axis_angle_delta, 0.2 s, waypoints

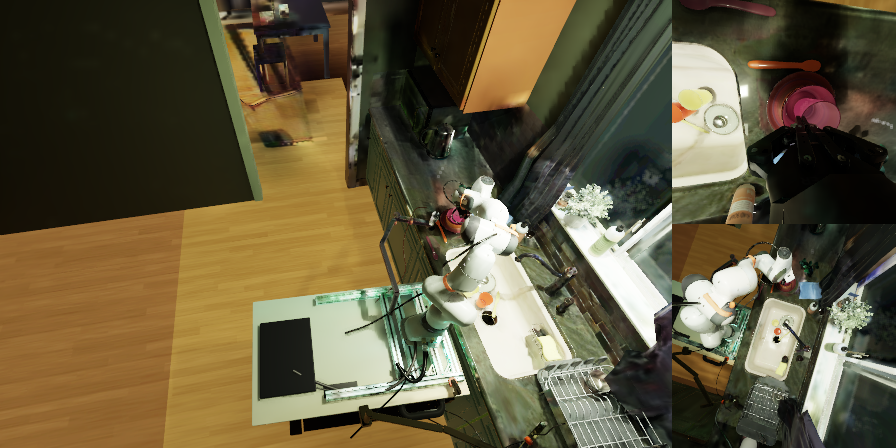R 310 570 107, -3 13 -99, -6 99 13, 3. Camera -558 -589 1702, 7 60 -80, 99 -12 0

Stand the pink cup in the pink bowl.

position: -0.1 -0.3 0.3; rotation: -0.14 -0.97 -0.21 0.4; gripper: 0.0
